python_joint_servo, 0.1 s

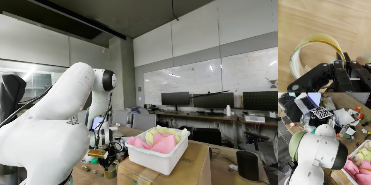R joints 24 39 9 -126 -25 163 41, 424 317 86, 0 -1 -100, -26 96 -1, 7. Camera -89 -382 616, 81 58 1, 58 -81 -6
arm.servo_j([0.421, 0.676, 0.161, -2.195, -0.438, 2.852, 0.708])
arm.gripper.move(0.007)

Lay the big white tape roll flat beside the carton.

arm.servo_j([0.383, 0.615, 0.136, -2.306, -0.436, 2.909, 0.710])
arm.gripper.move(0.000)
